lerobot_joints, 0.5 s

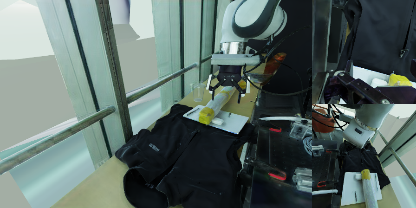R joints -4 3 2 -142 18 144 62, 462 16 205, -2 18 -98, 98 20 1, 90. Camera 339 608 474, 57 -71 -42, -80 -60 -8
{"j1.pos": -3.7, "j2.pos": 3.3, "j3.pos": 2.4, "j4.pos": -142.4, "j5.pos": 17.6, "j6.pos": 143.9, "j7.pos": 62.5, "grip.pos": 100}

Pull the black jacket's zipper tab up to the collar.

{"j1.pos": -1.7, "j2.pos": 10.0, "j3.pos": 2.8, "j4.pos": -137.4, "j5.pos": 18.4, "j6.pos": 147.0, "j7.pos": 73.0, "grip.pos": 100}
